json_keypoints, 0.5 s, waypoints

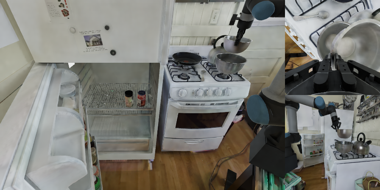R 333 -457 277, 1 -29 -96, 3 -96 29, 8. Camera 316 696 553, 45 -67 -59, -83 -56 0
{"arm": {"points": [331.8, -421.6, 391.4, 333.0, -443.1, 272.4, 334.0, -470.2, 280.7]}}

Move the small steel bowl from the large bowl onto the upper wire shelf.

{"arm": {"points": [336.9, -235.8, 378.1, 344.4, -264.9, 261.5, 349.2, -283.4, 268.1]}}
